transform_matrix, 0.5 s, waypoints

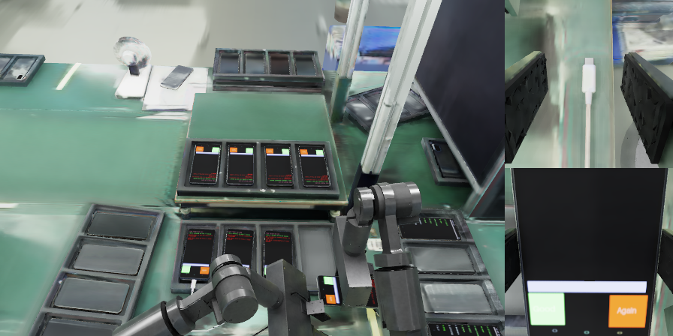R 487 -187 59, 2 -8 -100, -100 -1 -2, 74. L 402 -136 49, 1 -66 -75, -100 -1 0, 41. Camera 23 47 914, 71 -2 -71, 0 -100 3
right matrix: 0.009 -1.000 0.017 0.487 -0.997 -0.010 -0.081 -0.187 0.081 -0.016 -0.997 0.059; gripper: 0.074
left matrix: 0.012 -1.000 0.008 0.402 -0.748 -0.014 -0.664 -0.136 0.664 0.002 -0.748 0.049; gripper: 0.041

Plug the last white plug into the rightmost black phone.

right matrix: 0.012 -1.000 0.018 0.488 -0.996 -0.013 -0.083 -0.188 0.083 -0.017 -0.996 0.060; gripper: 0.062
left matrix: 0.015 -1.000 0.008 0.403 -0.747 -0.017 -0.664 -0.140 0.665 0.004 -0.747 0.042; gripper: 0.040
